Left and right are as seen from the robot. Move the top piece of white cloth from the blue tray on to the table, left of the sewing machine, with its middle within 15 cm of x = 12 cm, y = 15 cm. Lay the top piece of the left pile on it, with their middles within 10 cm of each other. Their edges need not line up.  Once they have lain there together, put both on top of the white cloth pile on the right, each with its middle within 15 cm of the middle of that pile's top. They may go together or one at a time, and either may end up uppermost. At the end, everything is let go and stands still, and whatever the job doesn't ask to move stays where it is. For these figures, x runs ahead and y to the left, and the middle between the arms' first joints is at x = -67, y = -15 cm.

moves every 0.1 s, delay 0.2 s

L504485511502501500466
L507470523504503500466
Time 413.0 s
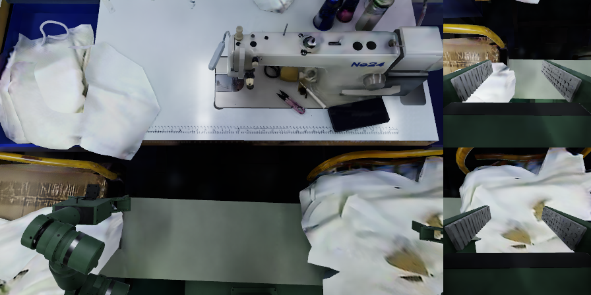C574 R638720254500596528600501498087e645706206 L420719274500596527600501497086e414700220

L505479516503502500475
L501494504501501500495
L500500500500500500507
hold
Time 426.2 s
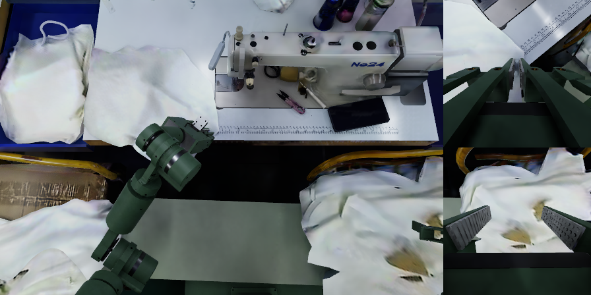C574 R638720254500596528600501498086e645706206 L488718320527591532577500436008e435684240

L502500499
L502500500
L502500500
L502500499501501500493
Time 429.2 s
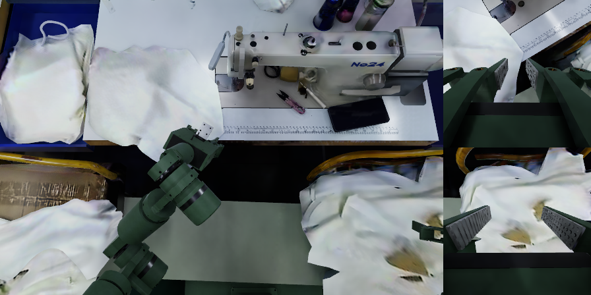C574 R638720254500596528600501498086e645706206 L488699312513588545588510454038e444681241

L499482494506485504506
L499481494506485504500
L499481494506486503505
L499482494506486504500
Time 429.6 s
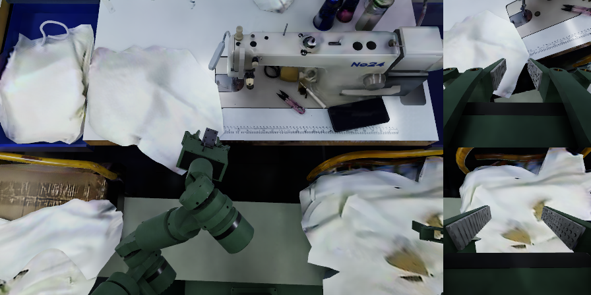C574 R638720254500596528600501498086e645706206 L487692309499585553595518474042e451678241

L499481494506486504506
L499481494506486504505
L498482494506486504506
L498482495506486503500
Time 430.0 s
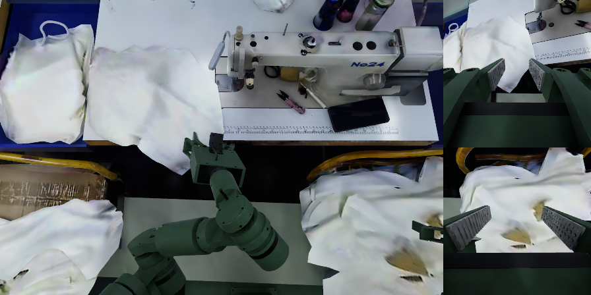C574 R638720254500596528600501498086e645706206 L486684306481579558597525497047e458673241

L500490497504492502500
L501497499
hold
hold
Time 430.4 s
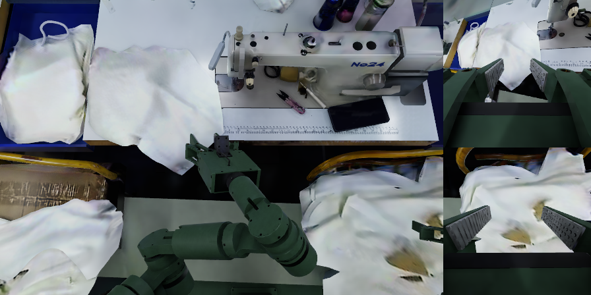C574 R638720254500596528600501498086e645706206 L486679305469574560595528513050e464669241

hold
L498503500499500501500e499503499
L490511497498500504500e498509495
L480521493497499508500e497519490
L472531488496498512500e497526484
L467537482494498516500e496532479
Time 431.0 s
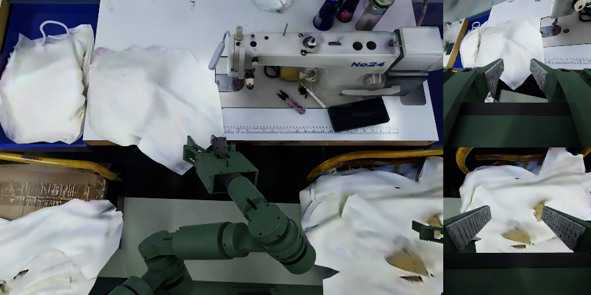C574 R638720254500596528600501498086e645706206 L481683303464573558593535513050e464674238

L464539475492498518500e496534474
L462539469491499520500e495536469
L463537463490500521500e494536465
L466532458489500521500e495533462
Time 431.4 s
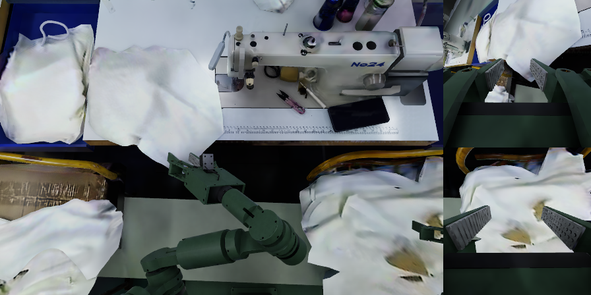C574 R638720254500596528600501498086e645706206 L467697295446568551582556512050e462685230

L470527455489500520500e495529461
L475522456489501519500e495525462
L480516460490502517500e495521464
L485511465492502514500e496516469
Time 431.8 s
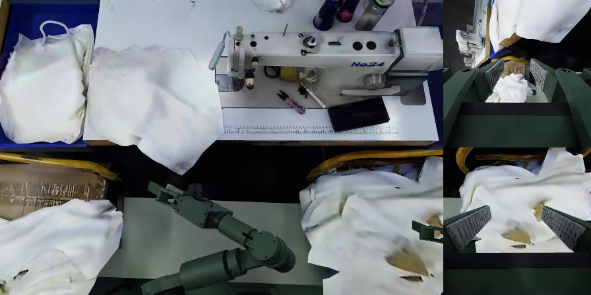C574 R638720254500596528600501498086e645706206 L453709278427555541560580501050e460699214

L490507473494501510500e497511477
L495504484496500505500e499506487
L498502494e500502495
hold
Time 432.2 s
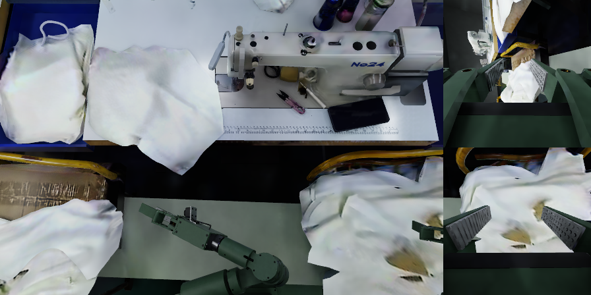C574 R638720254500596528600501498086e645706206 L447713265419544538545589491050e458705203

hold
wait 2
L498504501501500502500e498502498
L492517502502499506500e493505493
L483534501502497510500e488509488
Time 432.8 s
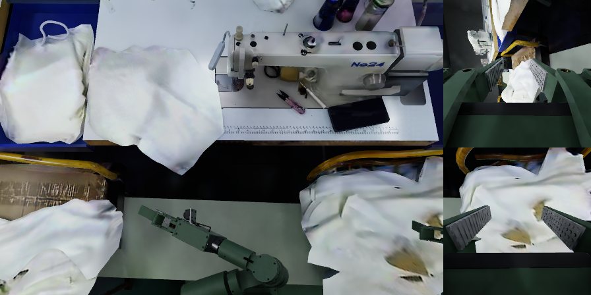C574 R638720254500596528600501498086e645706206 L447714264418544537543590491050e458706201

L474550498502497513500e484511483
L467560493502498514500e481512479
L462564485500500513500e480511479
L460561480499501511500e481509480
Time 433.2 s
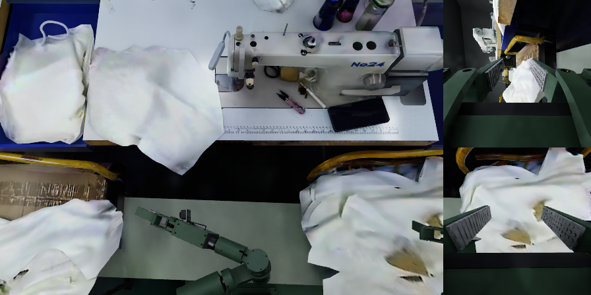C574 R638720254500596528600501498086e645706206 L438730264411529536529596496050e452709196

L464549479498501508500e485506483
L477530485498500505500e492503490
L491511494e498501497
L499501499
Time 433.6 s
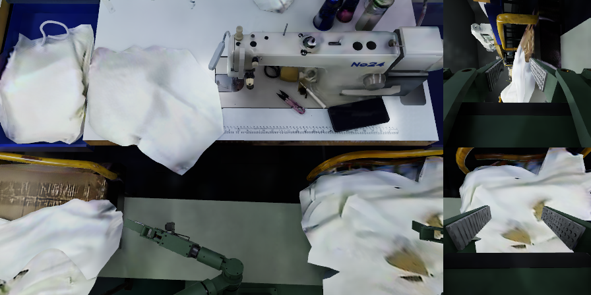C574 R638720254500596528600501498086e645706206 L423753257408516537515599495050e445712188

hold
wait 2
L494501502
L489502504
L487502504
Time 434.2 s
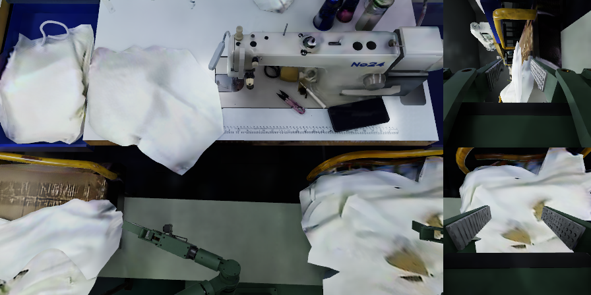C574 R638720254500596528600501498086e645706206 L421755256408515536514599494050e445713188

L493501503
L493501503500500500495
L490502504500500499495e495501495
L489502504e495501494
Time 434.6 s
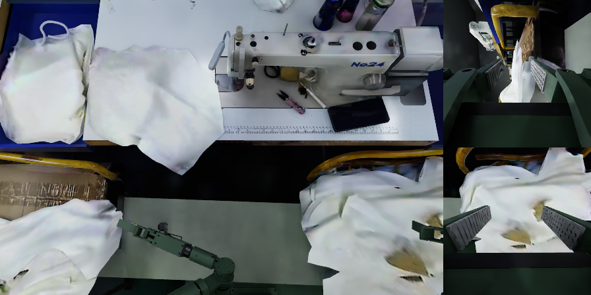C574 R638720254500596528600501498086e645706206 L417756258408515536514599494050e442713188

L491502502
L492501503
L493501503
L493501503
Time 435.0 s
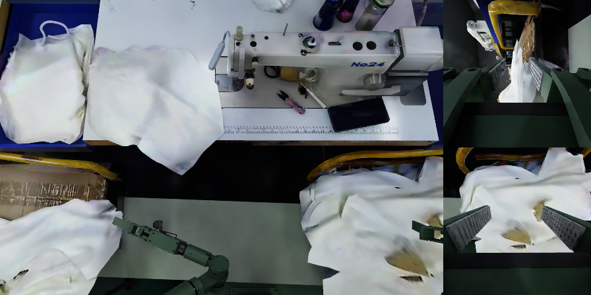C574 R638720254500596528600501498086e645706206 L413756259408516536515599495044e439714187

L493501503
L494501502
L495500502
L496500502
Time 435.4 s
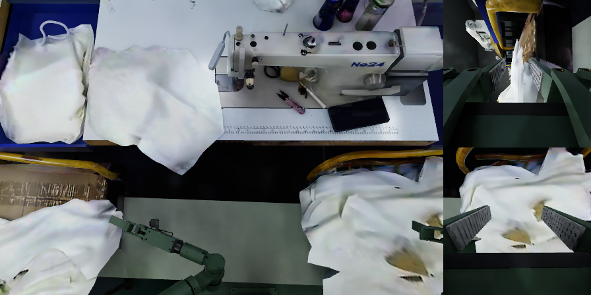C574 R638720254500596528600501498086e645706206 L411757260408516536515599494044e437714187

L496501502500500500494
L496501501500500500494
L497500501
L497500501
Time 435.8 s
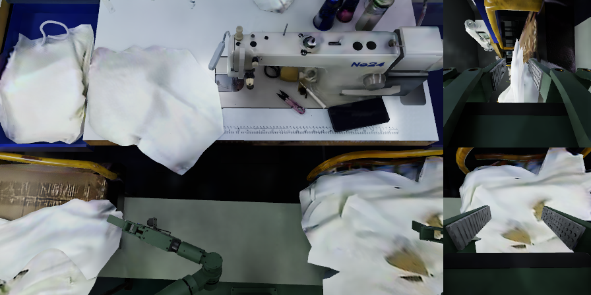C574 R638720254500596528600501498086e645706206 L409757261408516536515599494038e436714187

L497501501
L498501501
L498500501
L498500501
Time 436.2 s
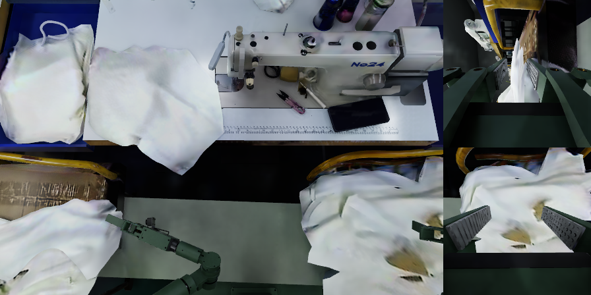C574 R638720254500596528600501498086e645706206 L408757262408516536515599494037e435714187

L498500501
L497500501
L497500502
L498501501
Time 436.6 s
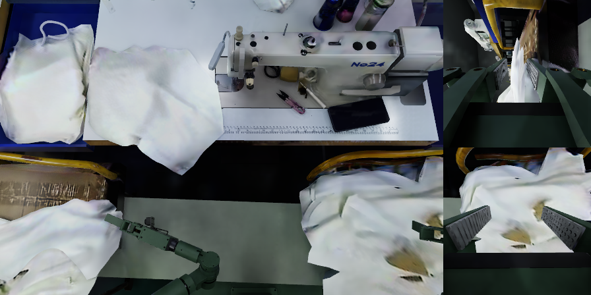C574 R638720254500596528600501498086e645706206 L407757262408516536515599495037e435714187

L498501501
L498500501
L498500501
L498500501
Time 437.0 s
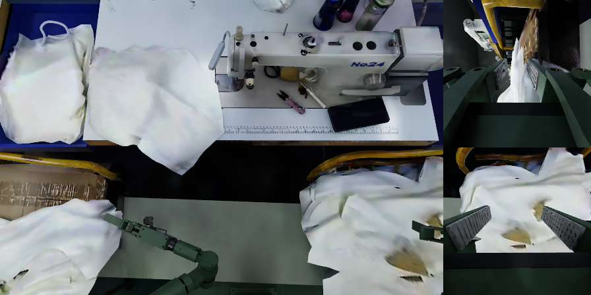C574 R638720254500596528600501498086e645706206 L406758262408516536515599494037e434714187

L499500501501500500463
L500500500500500500463
L500500500500500500476
L500501500500500500491
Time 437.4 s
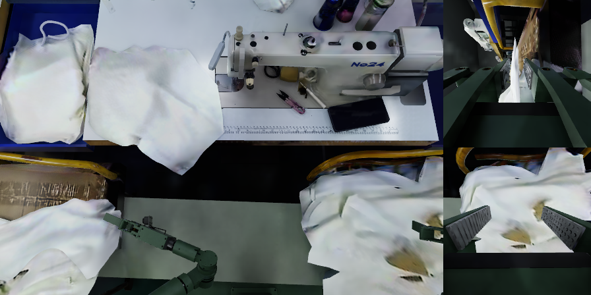C574 R638720254500596528600501498086e645706206 L405758263408516536515599495018e434714187

L500500500500500500490
L500500500501500500490
L500501500501500500491
hold
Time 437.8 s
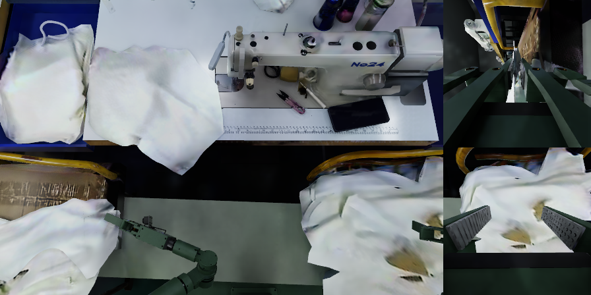C574 R638720254500596528600501498086e645706206 L405757263408515536514599495011e434714187

hold
hold
hold
hold
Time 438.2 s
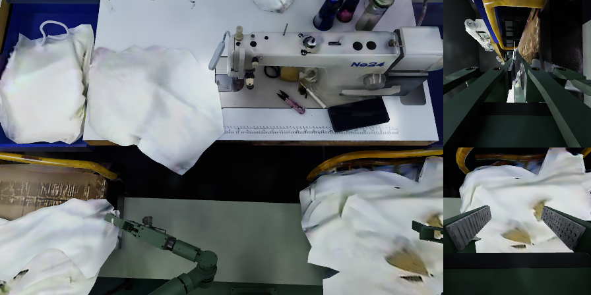C574 R638720254500596528600501498086e645706206 L405758263408515537514599495010e433714187

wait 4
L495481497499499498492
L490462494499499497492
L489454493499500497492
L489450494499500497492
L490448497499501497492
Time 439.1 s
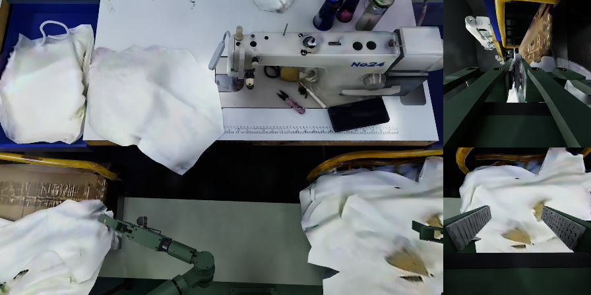C574 R638720254500596528600501498086e645706206 L403747261408519535518598494009e427715185

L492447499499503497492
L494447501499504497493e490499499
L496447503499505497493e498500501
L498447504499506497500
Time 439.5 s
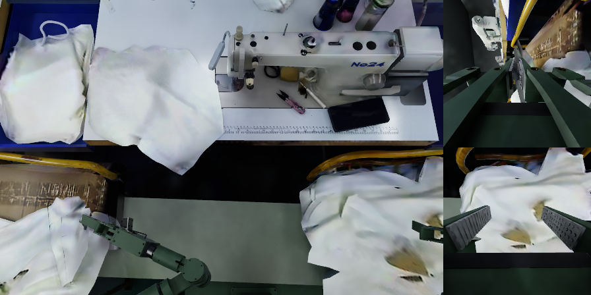C574 R638720254500596528600501498086e645706206 L399724260410523538522597491007e418714185

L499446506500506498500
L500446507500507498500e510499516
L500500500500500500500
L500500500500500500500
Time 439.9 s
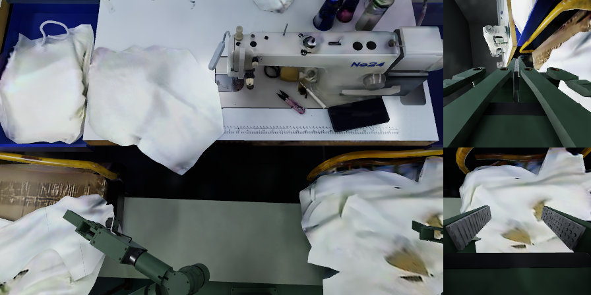C574 R638720254500596528600501498086e645706206 L398700262415527545524596487000e417714189

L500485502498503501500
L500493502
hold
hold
